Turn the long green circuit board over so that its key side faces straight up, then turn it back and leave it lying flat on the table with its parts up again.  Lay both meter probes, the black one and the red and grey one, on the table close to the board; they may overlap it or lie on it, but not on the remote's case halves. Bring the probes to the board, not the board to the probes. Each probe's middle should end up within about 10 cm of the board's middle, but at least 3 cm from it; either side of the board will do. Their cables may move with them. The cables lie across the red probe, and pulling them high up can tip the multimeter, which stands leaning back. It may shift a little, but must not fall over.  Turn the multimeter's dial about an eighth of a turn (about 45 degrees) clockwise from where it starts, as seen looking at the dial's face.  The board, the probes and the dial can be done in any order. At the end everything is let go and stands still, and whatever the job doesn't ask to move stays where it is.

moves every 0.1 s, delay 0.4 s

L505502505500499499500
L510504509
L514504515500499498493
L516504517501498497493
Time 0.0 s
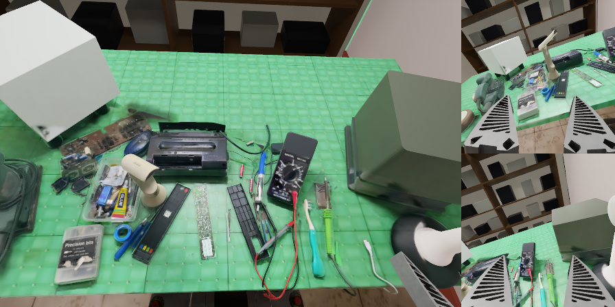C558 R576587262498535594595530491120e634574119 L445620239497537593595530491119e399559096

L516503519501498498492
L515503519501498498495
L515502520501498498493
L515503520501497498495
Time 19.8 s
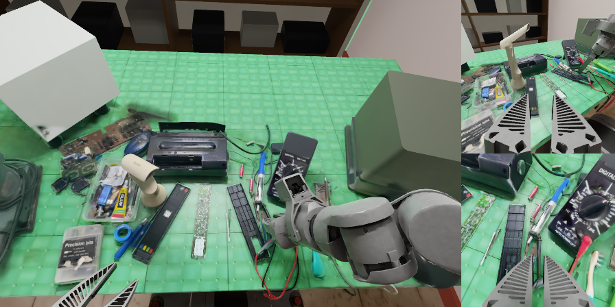C558 R536653294487594531593501536017e607561216 L459628260546544577586501449045e404588111

R499499501500500500495
R500499500500500500495
R501496497500500500505
R502493494
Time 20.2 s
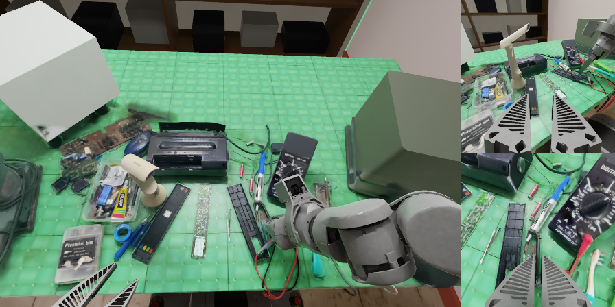C558 R536653294487594532593501536010e607561216 L459628260546544577586501449045e404588111

R502486494
R502480495
R502481498e507482500
R502485499e506481500
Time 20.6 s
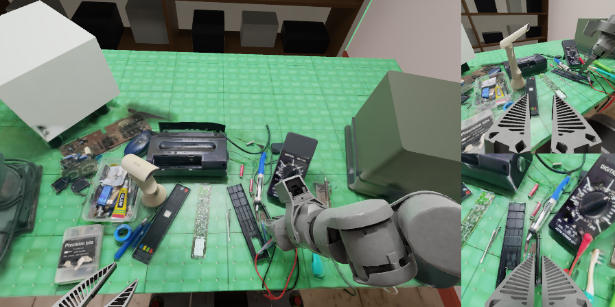C558 R536652292487594531593500536010e608560216 L459628260546544577586501449045e404588111

R500489502
R499494502
hold
hold
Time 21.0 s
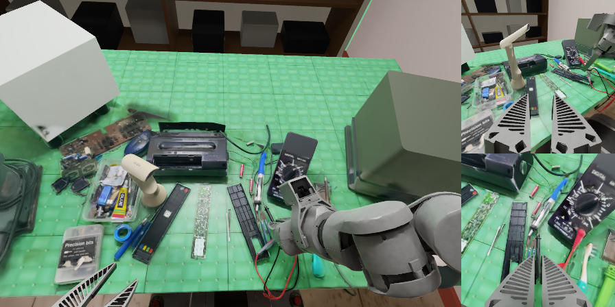C558 R537646290488594531593500536010e610556216 L459628260546544577586501449045e404588111

hold
R488500496500499500500
R476499494500498500500
R462499490500496500500
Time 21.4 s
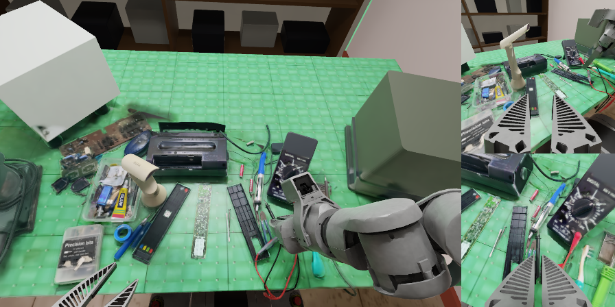C558 R537645291487594532593500536010e610554216 L459628260546544577586501449045e404588111

R454499488500496500500
R449499486500496500500e473491516
R448500486500496500500e471489516
R448494490501495500500
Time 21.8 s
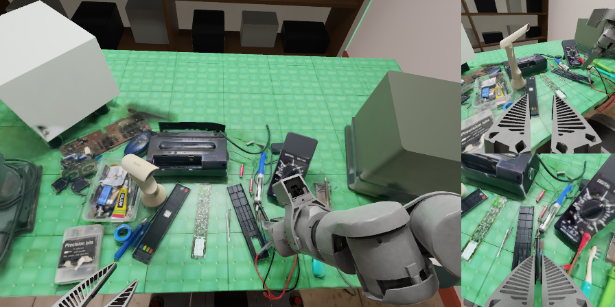C558 R529644289487594532592500538010e606554218 L459628260546544577586501449045e404588111

R450495490501496500500
R456501490501496500500
R460505491500497500500e471493509
R476515494e480494506
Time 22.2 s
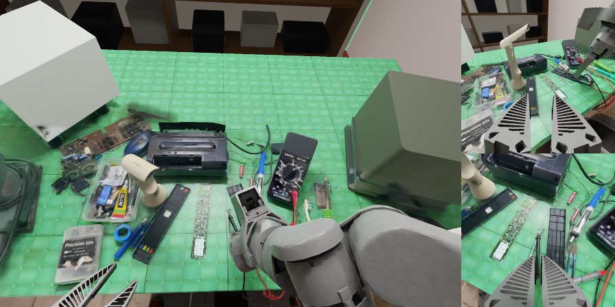C558 R509644282485594530590501544010e595552224 L459628260546544577586501449045e404588111

R489518501
R497515503
R499513500
R500508500500500500514e499492501
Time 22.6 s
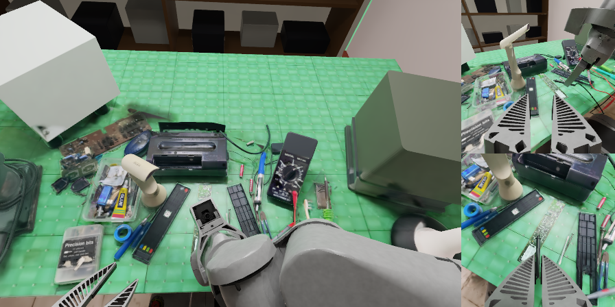C558 R495647278484594529588501547010e586551227 L459628260546544577586501449045e404588111

R500504500500500500514e499490501
R497495504501500501509
R497497501
hold
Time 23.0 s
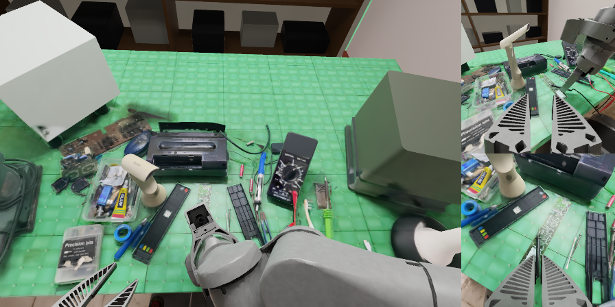C558 R495653278484594529588500547014e583551227 L459628260546544577586501449045e404588111

hold
R499488500
R500476499
R507461504
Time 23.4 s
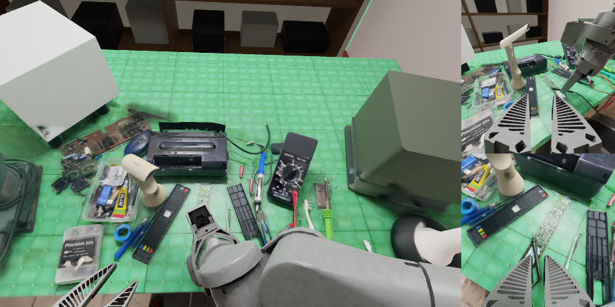C558 R494652279484594530588500547023e583549227 L459628260546544577586501449045e404588111

R513453508501500499500e508460499
R527464520505503495507e506462499
R538477529508505491507
R544488532507506491509
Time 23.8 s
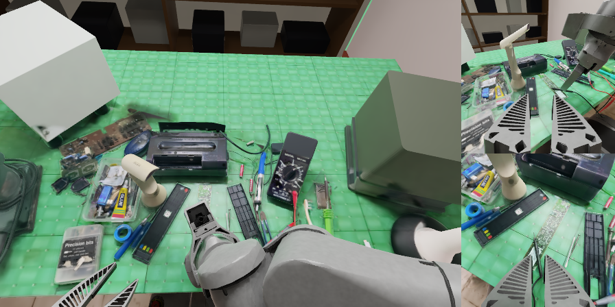C558 R495644278483594529588501547023e585544227 L459628260546544577586501449045e404588111

R548494533507507492507
R552495537507507491509e505485497
R550495536507507491507e501483498
R546490538508506491509
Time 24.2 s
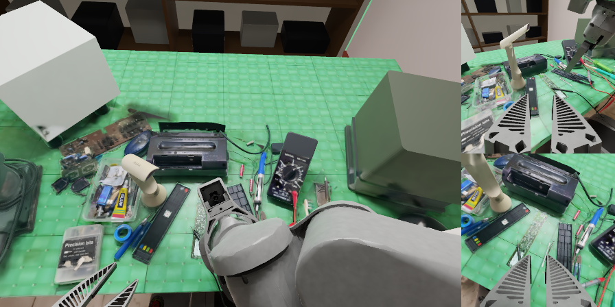C558 R507633287493593537590490542031e587534227 L459628260546544577586501449045e404588111

R547492537508506491507
R547494534507506492508
R545495532506506492506
R534496524505505494505e494489500
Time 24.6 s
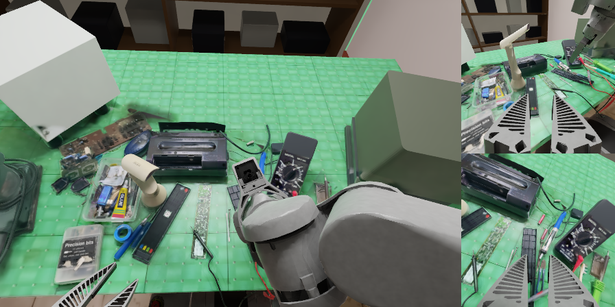C558 R526632302508588546592475531043e589531226 L459628260546544577586501449045e404588111

R522499514503503496500e492485500
R507494509
R502495505
R502499502
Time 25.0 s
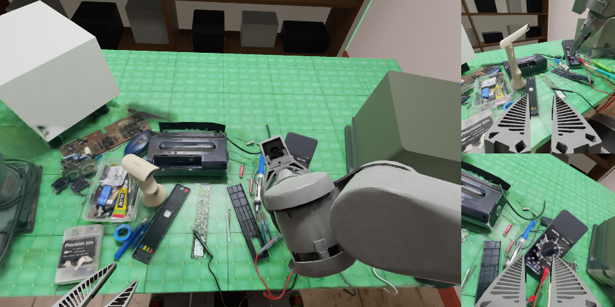C558 R544631313521583552590463522051e589529226 L459628260546544577586501449045e404588111

R503500501
R503500500
R503500500
R502500501
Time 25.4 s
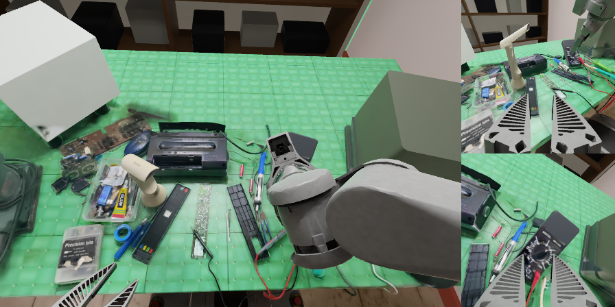C558 R545630316522581554590462520052e587527226 L459628260546544577586501449045e404588111

hold
hold
hold
hold
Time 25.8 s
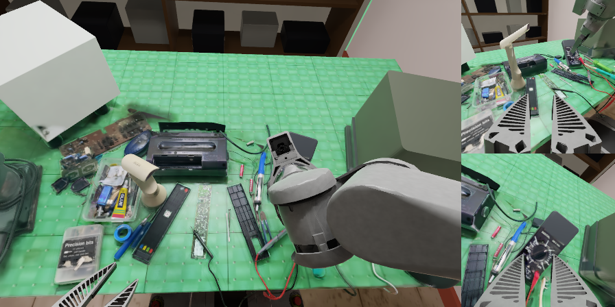C558 R545630316523581553590462520052e587527226 L459628260546544577586501449045e404588111

R503508505
R506516511
R507520510
R506519508e491503503
R504515505e490498502
R498504506
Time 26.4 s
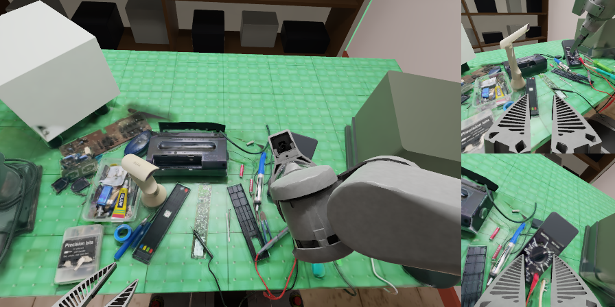C558 R546632319522581554590462519052e586528226 L459628260546544577586500449045e404588111

R498501504500499500495
R500501501500499500495
R500502499500499499493
R500502499500500499493
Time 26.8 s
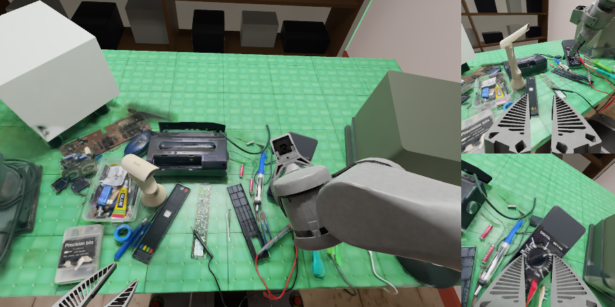C558 R548637321523581553590462520052e584529227 L459628260546544577586500449045e404588111

R500501500500500500493
R501501500500500500493
R501501499500500500493
R500501499500500500495
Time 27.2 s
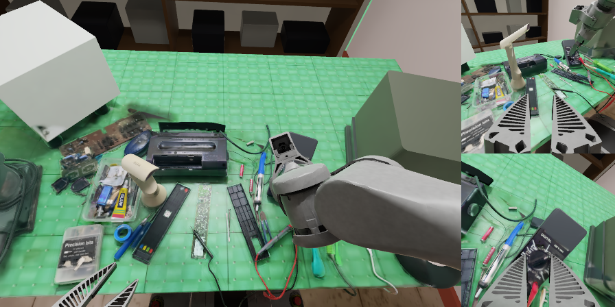C558 R548637321523581553590462521040e584529227 L459628260546544577586500449045e404588111

R500501499500500500495
R500501499501505503507
R500501500503510507500
R498501499505516511500
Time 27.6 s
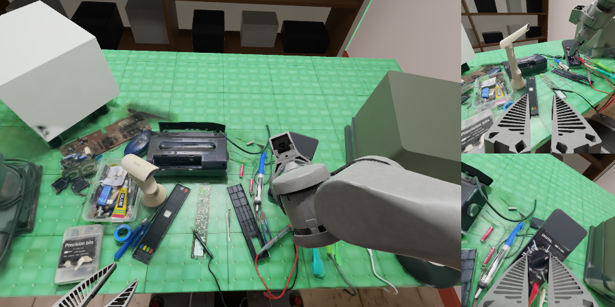C558 R548637322522581554590462520037e584529227 L459628260546544577586500449045e404588111

R498501498506521514500e507501499
R497501498506522515500e506502499
R497501499506521515500
R498501499506521515500
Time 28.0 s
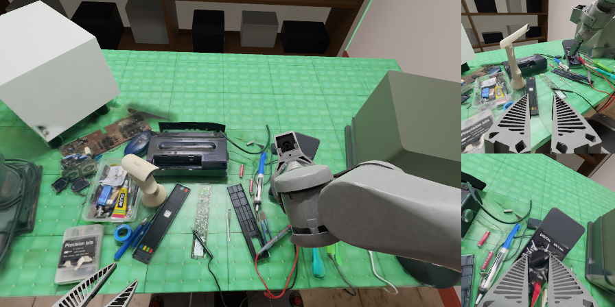C558 R549637322523581554595469506037e586530227 L459628260546544577586500449045e404588111

R498502498506522515500
R498502498504516511500
R498502498502510508500
R498502498501505504514
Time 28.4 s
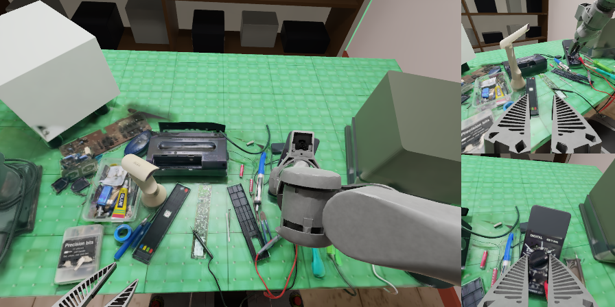C558 R549637322523581554596490474037e589533226 L459628260546544577586500449045e404588111

R498502498500502502514
R497501498500501501509
R497499499
R497499499
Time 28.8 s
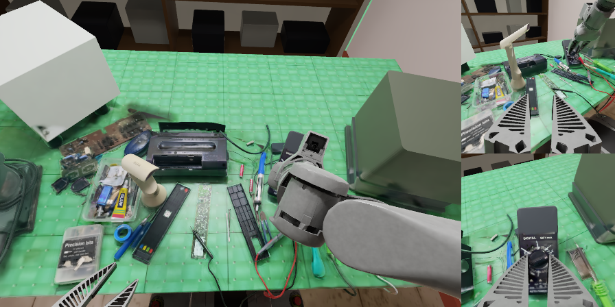C558 R549637322523581554591502458042e591536226 L459628260546544577586500449045e404588111

R497499499
R497499499
R496490494 L509501502499501501500
R494481489 L519503504499503501500
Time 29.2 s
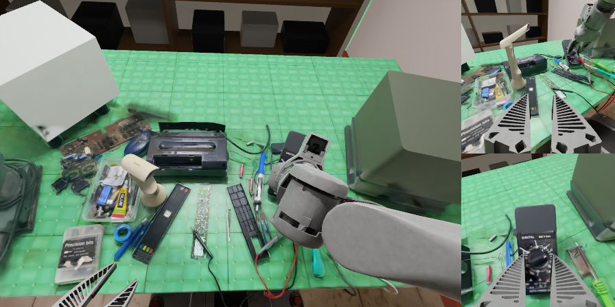C558 R549638322523581554590503457050e591536226 L459628260546544577586500449045e404588112

R498471486501498500500 L535504508498506502500
R503467484502496499500 L545506512498507502500
R513469486503493498500 L546503514499507503500
R521474488504490498500 L543502514499507503500
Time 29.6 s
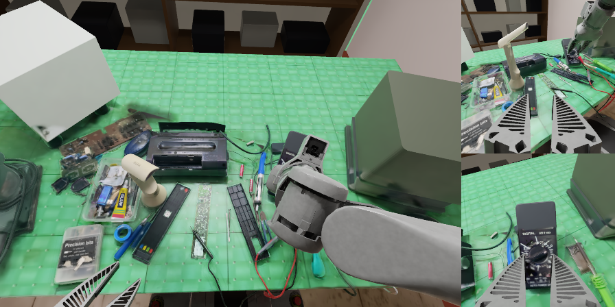C558 R547635319523582553590503457050e593533225 L463628261547545576585500447045e403589116

R524476488504489498500 L540502514499506502500
R525476487504489498500e533469471 L538502514499506502500
R524476488505489498500e530467468 L537502514499506502500e503505546
R522472490505488498500 L536501515499505503500
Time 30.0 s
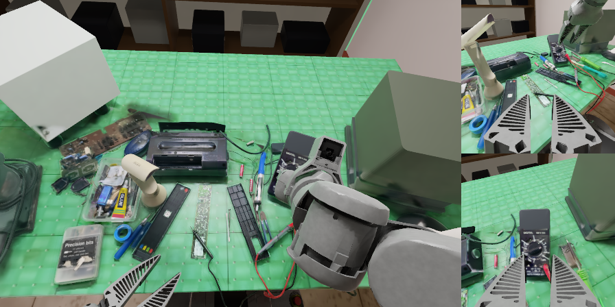C558 R550625312519580558594502467050e601524220 L483632265554550568579500438045e401593131

R516477492504491499500 L536502515499505503500
R513483494503494500500 L538500515500506502500
R507491497501497500500e503484489 L539501517500506502500
R503496499e494483497 L539501518499505502500
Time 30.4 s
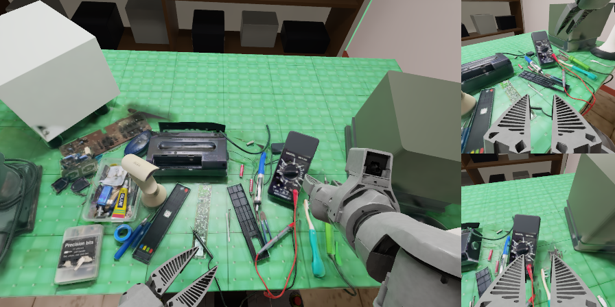C558 R560617306511576564599500483050e613515210 L500636269558553562573500431045e403597149

R500495503 L540500518499505502500
R501497502 L541500517500506502500e519495546
R502499501 L529498514500504501500e513492535
R502499501 L517494513501502500500
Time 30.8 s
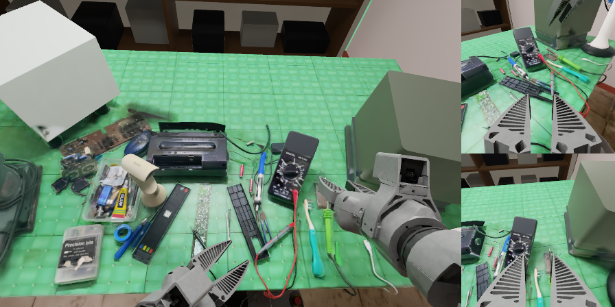C558 R563614304508575566599500488050e618510203 L517639273562557554566500425045e409599167

R502500501e495491500 L509496507
Re495492500 L504497503
R500497502 L501499502
hold
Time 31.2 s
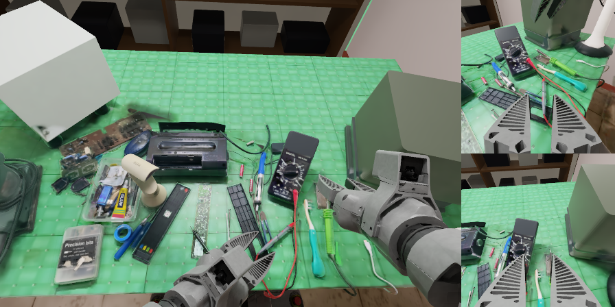C558 R563613304508575566599500488050e617508203 L529640277564559549561500421045e414598180

hold
hold
hold
hold
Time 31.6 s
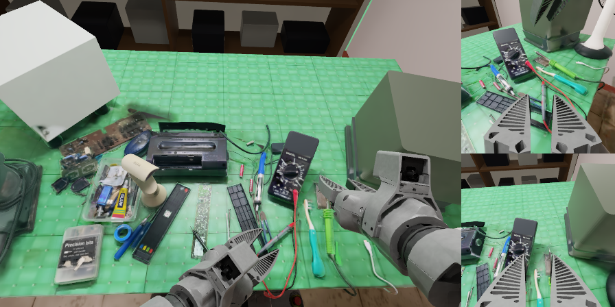C558 R563613304508575566599500488050e616506203 L530640278564558550561500421045e415598182

hold
hold
hold
hold
L506504503499500500496
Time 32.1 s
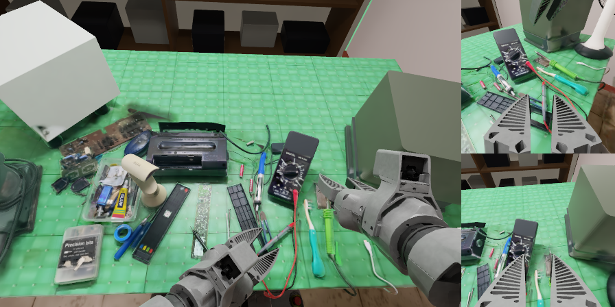C558 R563613305508574566599500488050e616506203 L530639278565558550561500421045e416598183

L512509506
L517512510500501500492
L521514513501501500494
L519513513501500500494
L517512511
L511512509
L507512507
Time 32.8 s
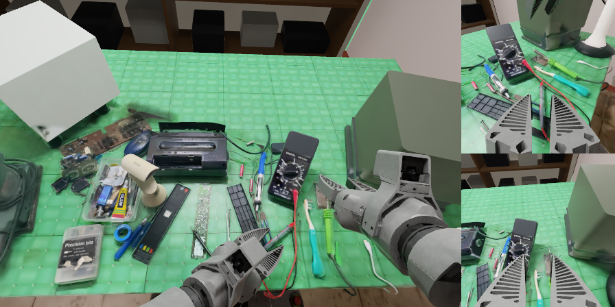C558 R563613305508575566599500488050e616506203 L537645281565559548560500420036e420599186

L503510504
L501507501
L500504500500501500495
L499503499499501500495
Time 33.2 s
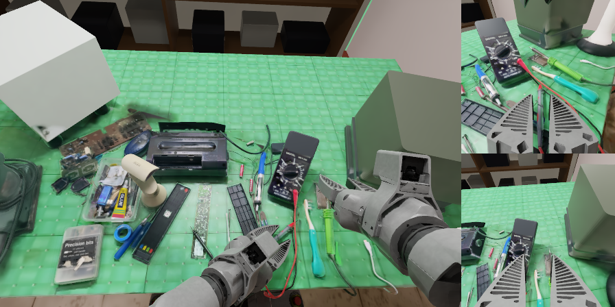C558 R563613305508575566599500488050e616506203 L542651284565559549560500420033e424599189

L498501501500500500490
L498500501500499500490
L498501501500499500490
L498501500500500500491
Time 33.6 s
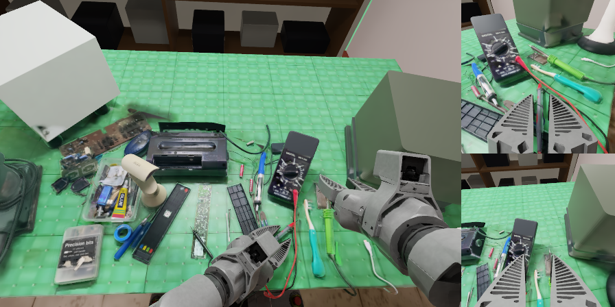C558 R563613305508575566599500488050e616506203 L543653284565558548559500419027e425600189

L499501499500500500492
L499501499500500500492
L499501499499500500495
L499501500500500500505
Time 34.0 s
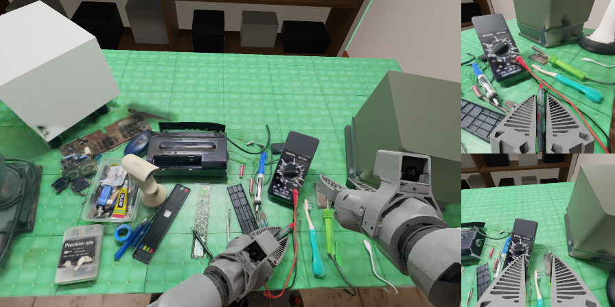C558 R563613305508575566599500488050e616506203 L543652285565558548559500419017e425600189

L494497496
L489494491
L484490487
L482487485
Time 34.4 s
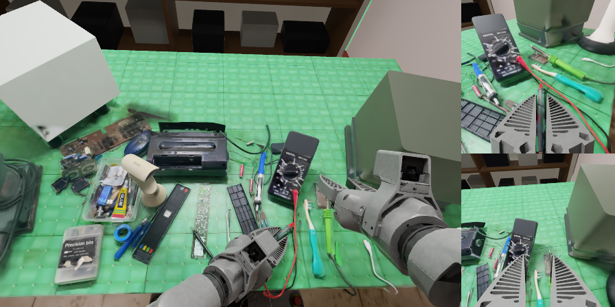C558 R563613305508575566599500488050e616506203 L542652285565558548559500420017e423599188

L485487488
L490489490
L495494494
L498499498
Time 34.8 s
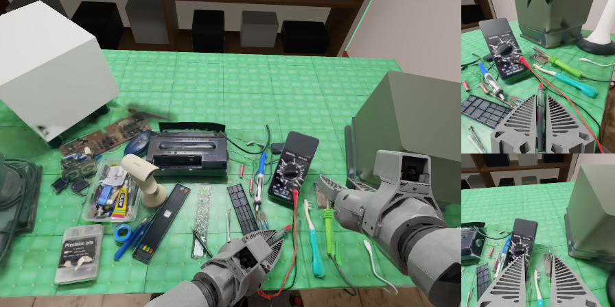C558 R563613305508575566599500488050e616506203 L536648281565558549559501420017e420599185

hold
hold
hold
L495499502499495500500
